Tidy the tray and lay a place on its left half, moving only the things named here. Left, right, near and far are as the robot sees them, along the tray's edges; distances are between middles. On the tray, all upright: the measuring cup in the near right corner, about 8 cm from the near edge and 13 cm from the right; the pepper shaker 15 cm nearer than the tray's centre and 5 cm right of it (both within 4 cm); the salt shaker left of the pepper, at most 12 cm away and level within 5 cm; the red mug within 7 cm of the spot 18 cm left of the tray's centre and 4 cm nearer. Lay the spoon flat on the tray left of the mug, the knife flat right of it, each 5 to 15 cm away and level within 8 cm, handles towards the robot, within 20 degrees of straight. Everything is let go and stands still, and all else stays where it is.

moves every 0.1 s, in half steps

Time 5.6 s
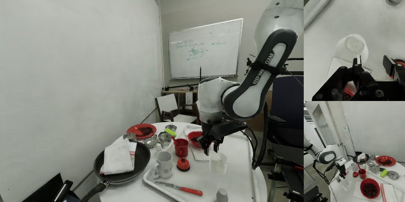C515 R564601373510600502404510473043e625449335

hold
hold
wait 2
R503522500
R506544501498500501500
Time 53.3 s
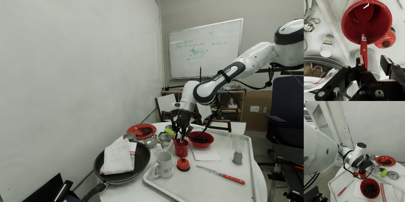C515 R531601404466589468568500426033e650489389

R473514507499506506500
R473516504498506504500
R477516502498506504500
R481512501
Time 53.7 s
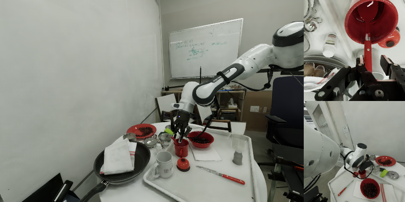C515 R528603404464588469566500425033e649491389

R488506501498502501481
R497500502500500500481
R501496504502500499478
R504494502502500499487
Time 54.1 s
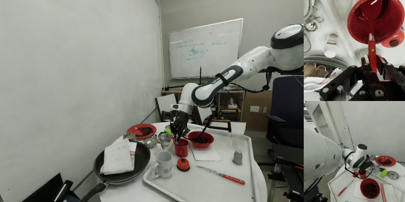C515 R527604405463587469566501425015e648493390

R504494499502500499485
R504494499502500499485
R502470496502500499485
R498444494
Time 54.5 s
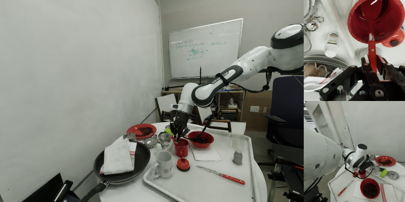C515 R526603405463587469565501424015e648492390

R491402487
R490370478
R494358470
R500358466498498494490
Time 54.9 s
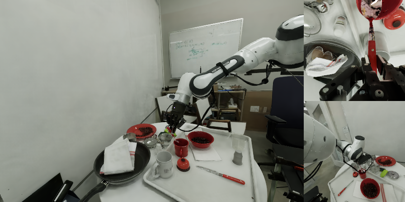C515 R520586404461587470565503424015e648486387

R513402469497498492490
R523448477495498493490
R527482483495498493490
R527500486495498496490
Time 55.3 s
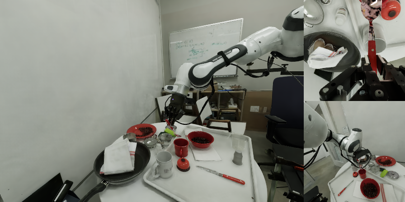C515 R519576402463588471566503425015e649479384

R524502486493500497490
R522500487493500497490
R518496490
R513494494
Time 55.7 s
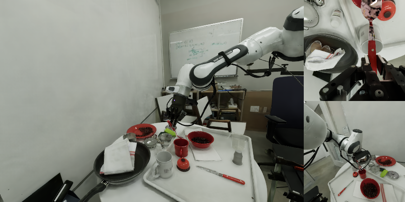C515 R522577401463588469565500424015e650479384

R507490495
R502492496
R499494498
R500498500
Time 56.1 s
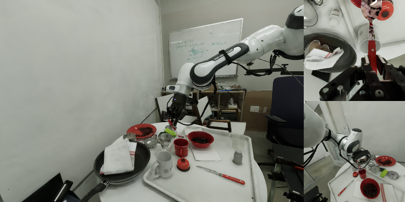C515 R522576400464588469565500424015e650478383

hold
hold
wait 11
R497500500503492498490
R499498498507486495490
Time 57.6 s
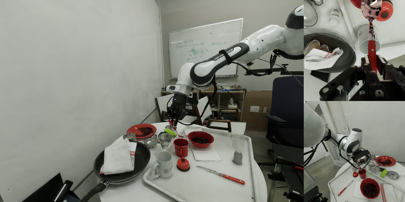C515 R523576400465588468567500426015e650478383

R501498494510474490490
R501496492515466487490
R504500485521458485490
R509504482526454485490
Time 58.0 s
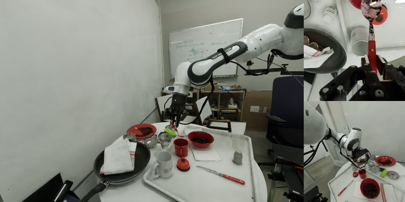C515 R524577396475591466579499439015e647477382

R518514473529454485490
R526520467530454487490
R535530456530454487490
R544538448531454488490
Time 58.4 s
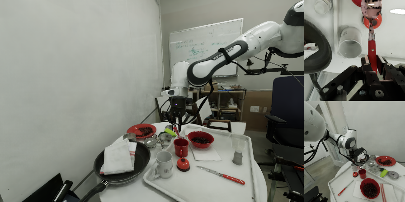C515 R527580388487595471591500459015e644476380

R539532461526466489490
R540532460526470492490
R539534458528470495490
R537536455528470498490
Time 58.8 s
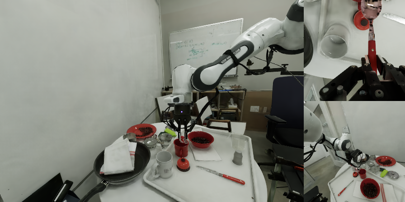C515 R533586379496597477597499475015e642472378

R538540447529466499490
R539542444530462501490
R530532459526468502490
R529530461528466502490
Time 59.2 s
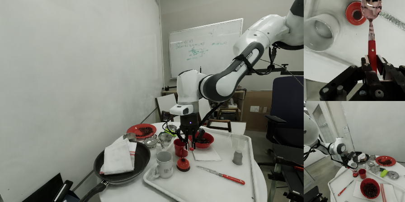C515 R539593369500599486600499492015e641469375

R526528460529462504490
R527532452532456507490
R530534445532452507490
R532536441530454508490
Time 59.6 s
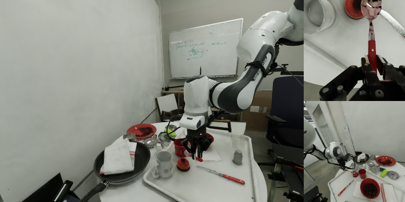C515 R543599361501600498599499514015e638466371

R533536438528458509490
R526530446524468510490
R525530441522470511490
R525532438522468514490
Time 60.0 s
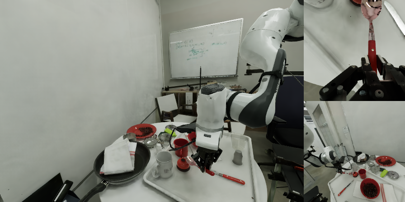C515 R549606352499600508594498533015e633464366

R520528442519472513490
R523532435520468515490
R524534432520464518490
R516522445515472514490
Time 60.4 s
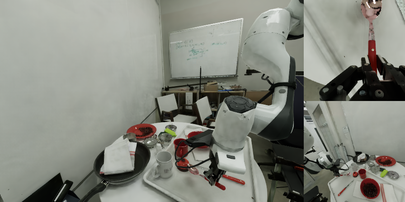C515 R554613344493598518587498549015e628463363

R514524444513470515490
R511524446513466518490
R511530446515460521490
R513534442512456521490
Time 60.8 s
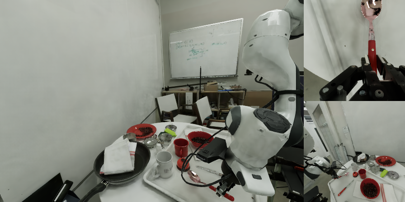C515 R557617338482595525576498565015e624464360

R508526453507470517490
R505528458506470515490
R501530463507466517490
R499524467503474515490
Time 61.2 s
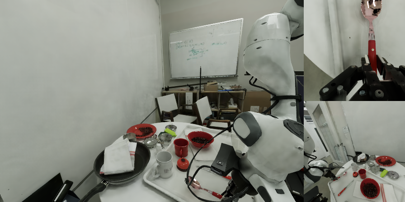C515 R558620335471592527563497577015e621465360

R500524468501478512490
R497520471499480513490
R495522475498486511490
R496526473496492508490
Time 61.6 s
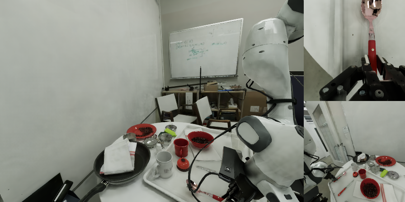C515 R559623335465590527556497583015e620467361

R496528473495496506490
R495524472493498505490
R492524471492498506490
R489524474492500506490
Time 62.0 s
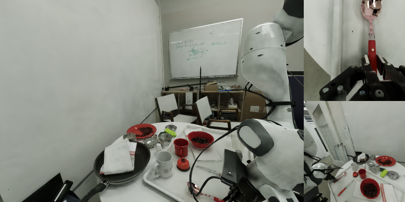C515 R560625335465590527555496584015e619470363

R487522475492500506490
R487520475492500506490
R486516473492500506519
R489512474492500506519
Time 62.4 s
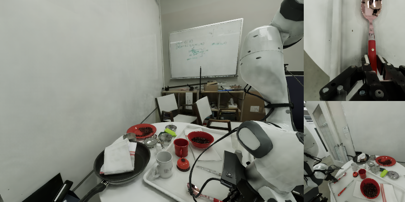C515 R559627335465590527555496584019e618471363

R489510474493500507519
R489510474493500507511
R489510474492500506500
R492508479493500505500
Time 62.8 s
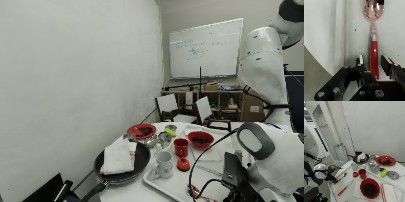C515 R559627333463590525555499584034e617472364

R494506485
R497504492
hold
hold
